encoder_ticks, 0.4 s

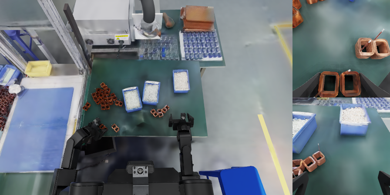R joints 3 6 -1 -112 -5 0 43, 439 -227 91, 92 1 -39, 2 -100 3, 99. L joints 1 -34 -2 95 43 -39 -52, 388 254 23, 49 -53 -69, -70 -71 6, 54. Camera 29 -21 1175, 44 0 -90, -1 -100 0
2077,2118,2041,771,1992,2046,2534,99,2064,1657,2024,3133,2532,1600,1451,54

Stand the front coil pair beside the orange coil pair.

2078,2114,2045,772,1997,2044,2532,99,2066,1655,2025,3128,2528,1589,1460,73
